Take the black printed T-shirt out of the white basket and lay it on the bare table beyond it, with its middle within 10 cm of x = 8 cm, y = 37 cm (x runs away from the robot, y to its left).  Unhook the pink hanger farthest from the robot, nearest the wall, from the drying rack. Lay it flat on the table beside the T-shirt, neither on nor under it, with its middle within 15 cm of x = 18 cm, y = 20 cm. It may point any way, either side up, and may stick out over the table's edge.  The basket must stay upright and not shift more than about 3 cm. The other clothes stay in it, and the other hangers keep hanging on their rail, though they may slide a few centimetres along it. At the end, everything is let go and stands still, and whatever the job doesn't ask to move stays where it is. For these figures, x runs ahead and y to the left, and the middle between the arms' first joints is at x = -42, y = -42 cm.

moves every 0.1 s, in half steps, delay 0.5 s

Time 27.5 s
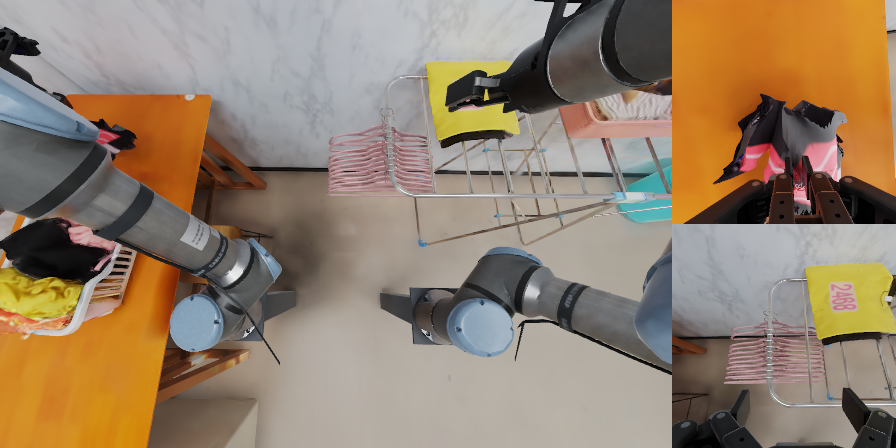C575 R559580324499588548600502498088 L315639363500600499599500488013

L526526496
L518516498
L510508499502500500526
L506504499500500500526
L504502500500500500526
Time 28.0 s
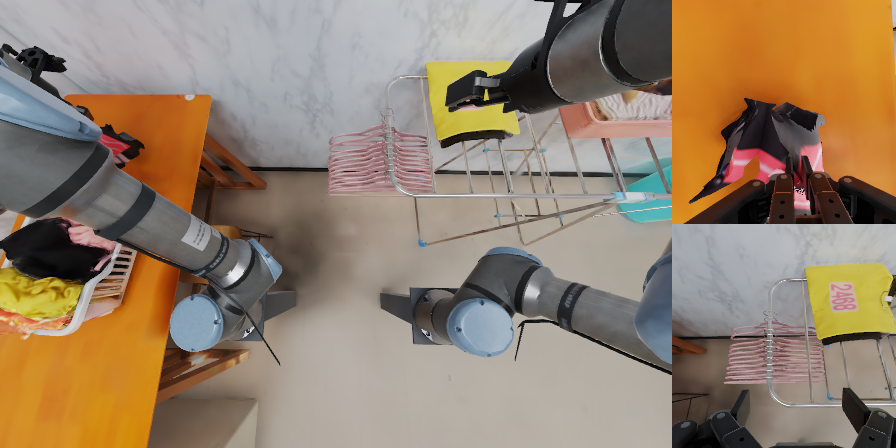C575 R559580324499588548600502498088 L319647363500600499599500488011

L502500500500500500526
L504478500500500500516
L506458499
L516426499
L522400500
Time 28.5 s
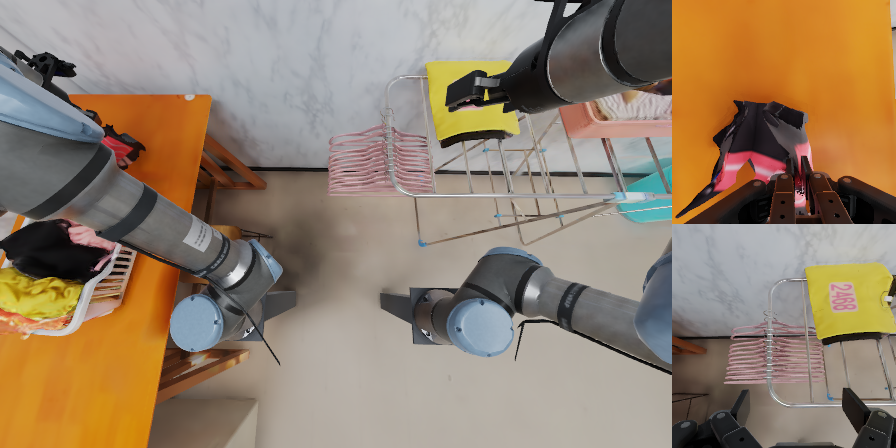C575 R559580324499588548600502498088 L321649363500600500599500488019

L538382503
L552370502
L570364504
L586364505
L584378505
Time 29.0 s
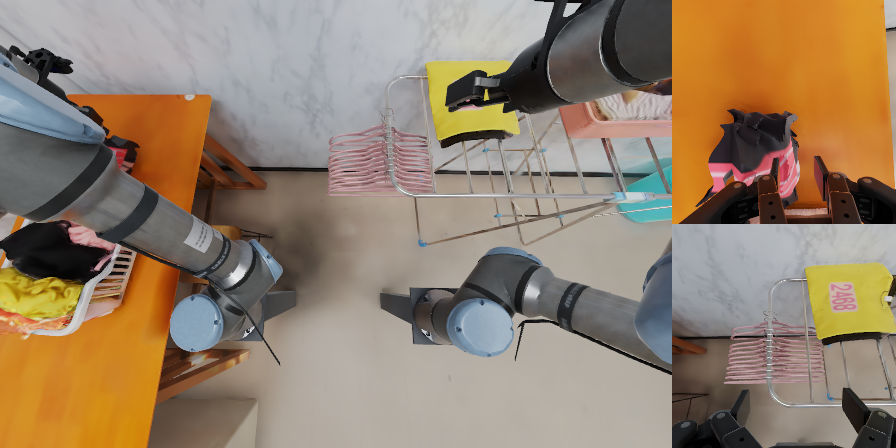C575 R559580324499588548600502498088 L322644362500600499599500488036

L578394504
L556426503
L536452503
L518472501
L508484501
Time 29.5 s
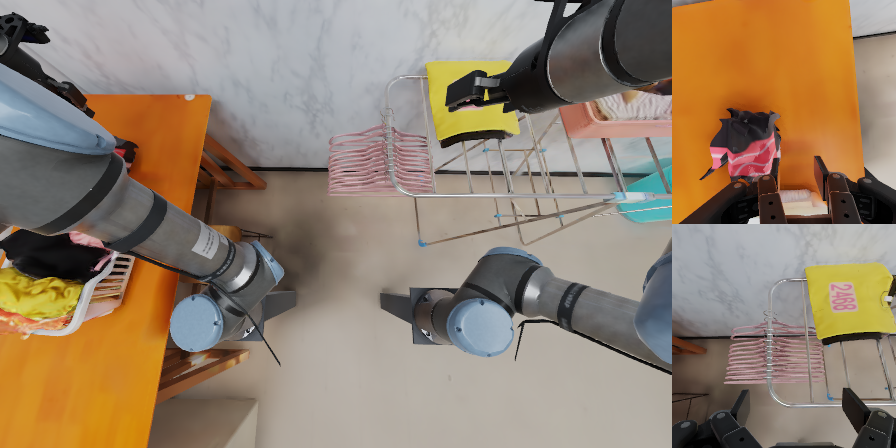C575 R559580324499588548600502498088 L332625363500600499599500488036

L504492500
L502494500
hold
hold
hold
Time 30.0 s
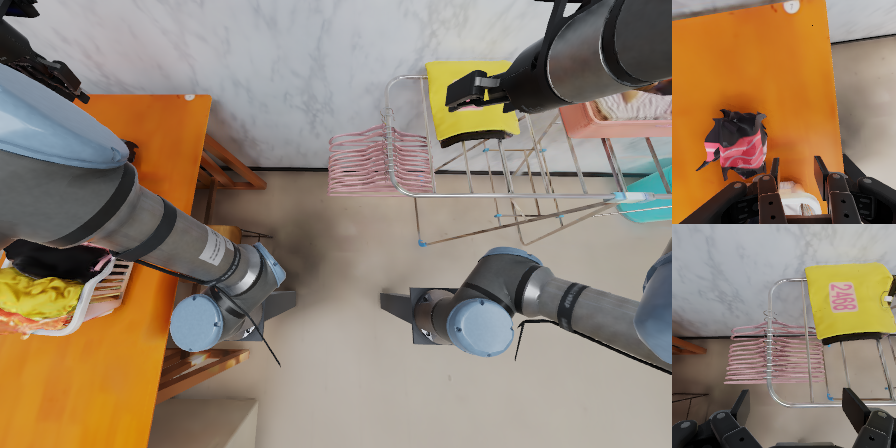C575 R559580324499588548600502498088 L339616363500600499599500488036

hold
hold
hold
L522508506502508498500
L545516512504514494500
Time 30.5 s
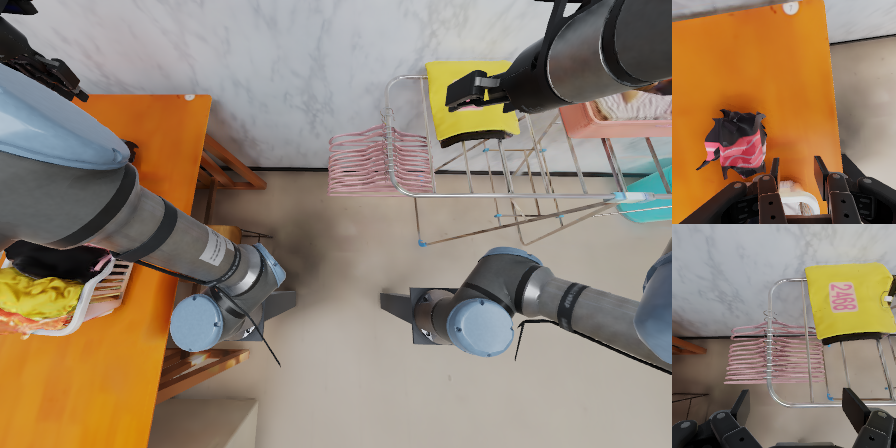C575 R559580324499588548600502498088 L339615363500600500599500488036

L594530524509530491500
L636542533511542485500
L673552542515554483500
L697558548516560479500
L713562550518564479500
L721564550518566477500
L725566551520568478500
L727566551520568478500
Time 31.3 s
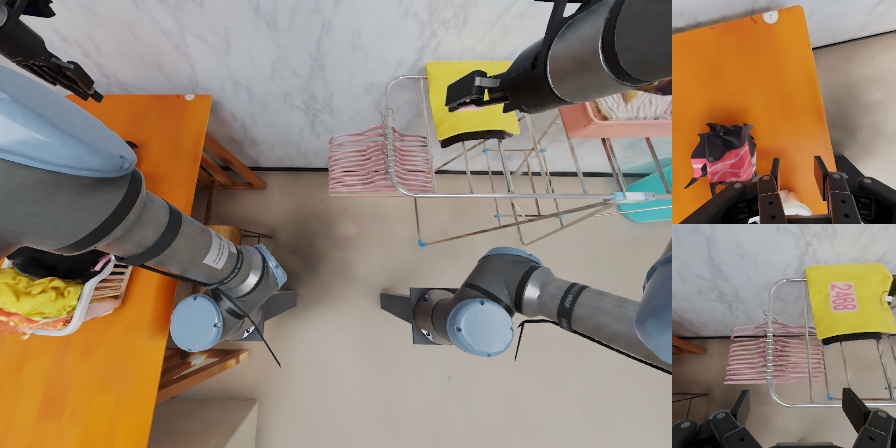C575 R559580324499588548600502498088 L351619367505600503597496475036

L727568551520570478500
L725568551518568477500
L723568551518568477500
L721572548518566477500
L717574546518564477500
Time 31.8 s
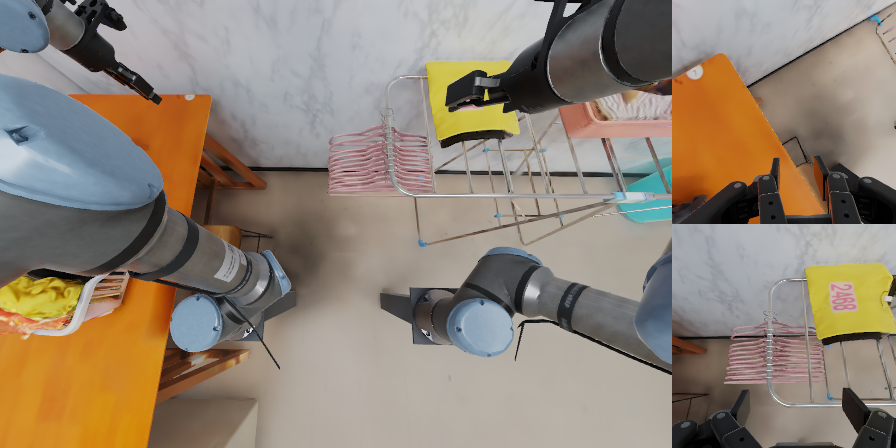C575 R559580324499588548600502498088 L383628375518598509582490443036

L715576546516564477500
L711580544516562479500
L707582541516560479500
L703586539516556481500
L698588537514554481500
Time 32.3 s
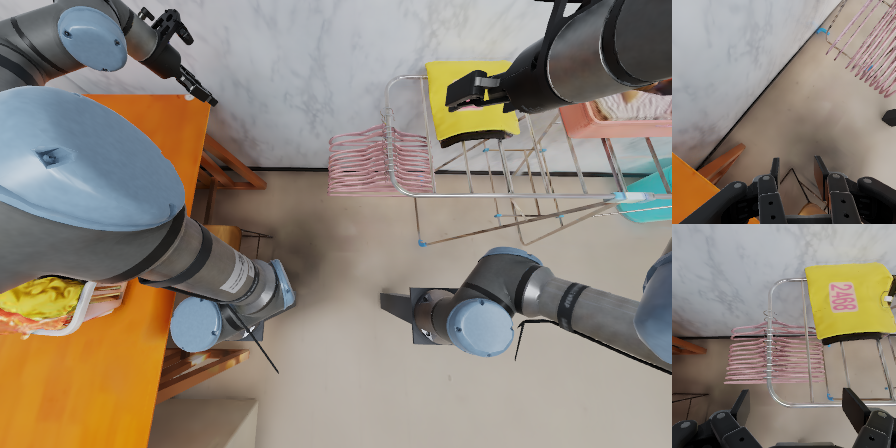C575 R559580324499588548600502498088 L416638383532594509556489418036

L692592534513550483500
L688594534513548485500
L680600531511544485500
L672606528511540487500
L661616521509534489500
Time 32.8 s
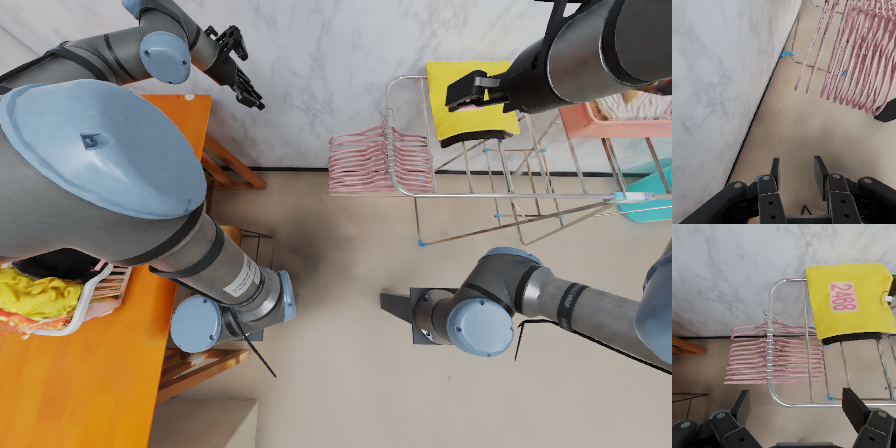C575 R559580324499588548600502498088 L447649389545589505527492404036

L649624518507530491500
L624618510505520492500
L600610506504514496500
L568582502502508498500
L542554499
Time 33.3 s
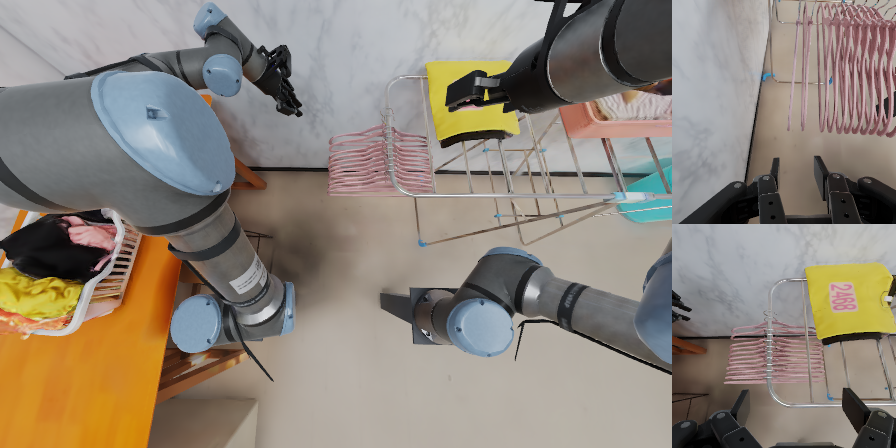C575 R559580324499588548600502498088 L474664394552585499503497400036

L524532498
L512518497
L506512499
L502508498
L500506498
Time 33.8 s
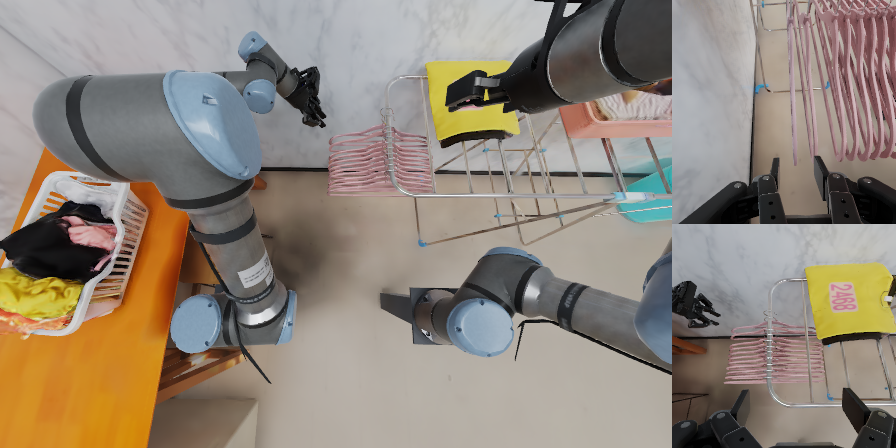C575 R559580324499588548600502498088 L490679396554584497494500400036

L500504498
hold
hold
hold
hold
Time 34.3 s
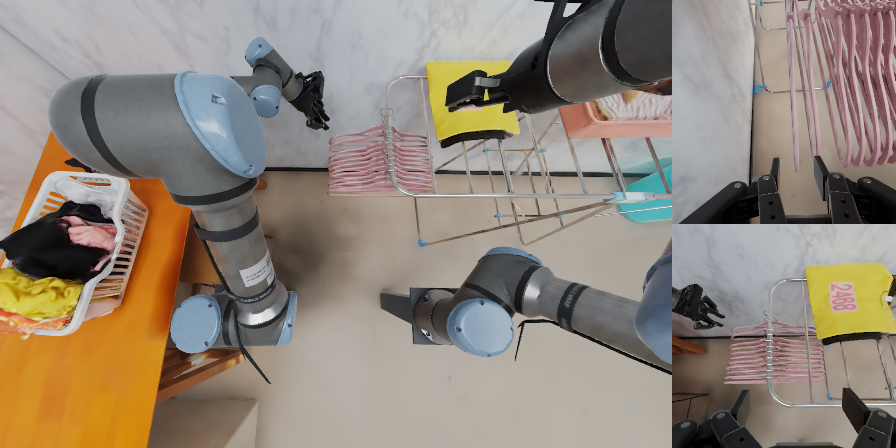C575 R559580324499588548600502498088 L491681396554584497494500400036

hold
L508516499500500498500
L518534498
L531556495500502496493
L539572493500502494493
L543576492499502494491
L543574492
L539566493
L537558495
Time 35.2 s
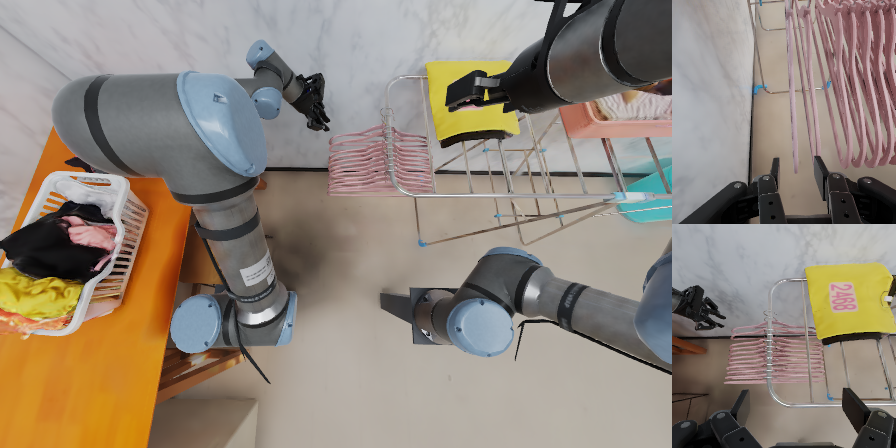C575 R559580324499588548600502498088 L493683395555584496494500400036

L532552497
L532548497
L524534498
L516522499
L510514501502500500473
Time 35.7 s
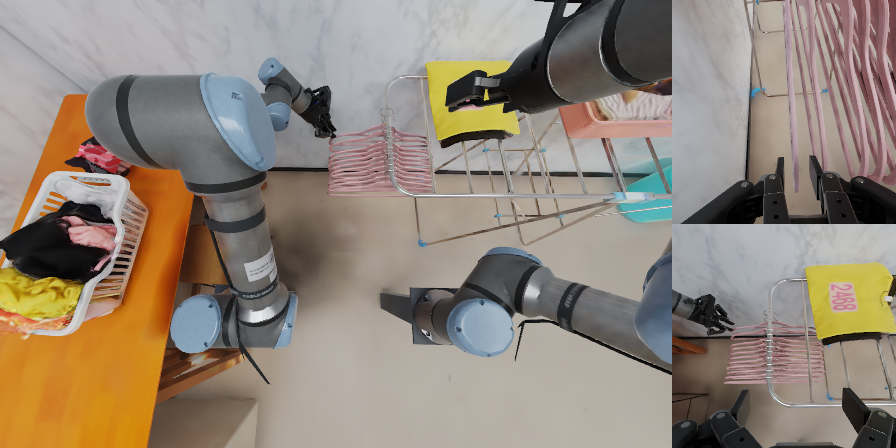C575 R559580324499588548600502498088 L499694394557582496493499400027

L506508502502500500473
L502504502502500500473
hold
L498488500500500500486
L494476500498500500493
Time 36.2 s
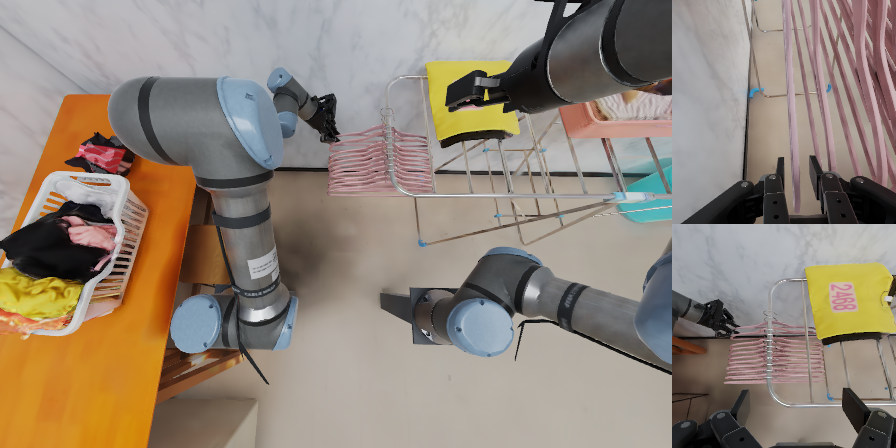C575 R559580324499588548600502498088 L502700394557582495493499400027

L490464499498500500493
L486452501500500500493
L480444504
L476442504
L457444504
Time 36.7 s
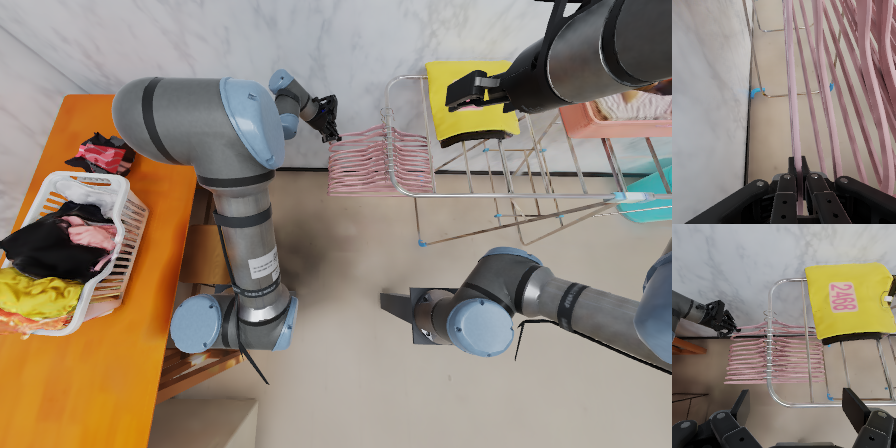C575 R559580324499588548600502498088 L503700394557582496493500400007

L441448505
L427454506
L417458505
L433468504
L454478502
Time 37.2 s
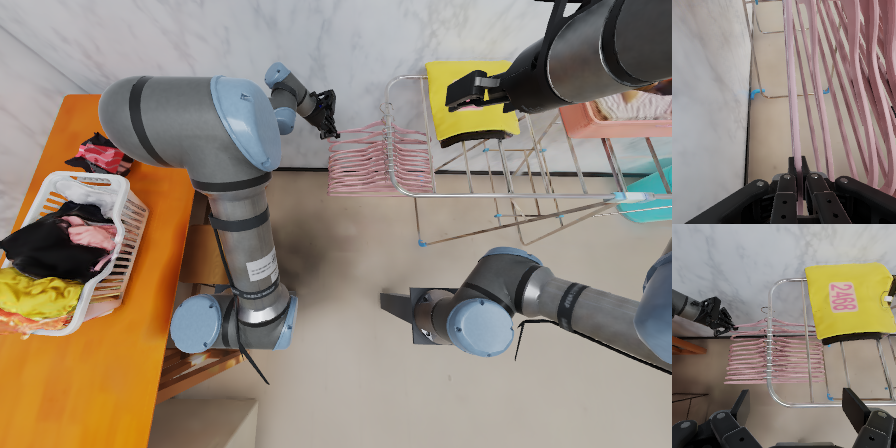C575 R559580324499588548600502498088 L501694394557582496493500400007

L472484502
L484490501
L492492501
L494494501
L496494500
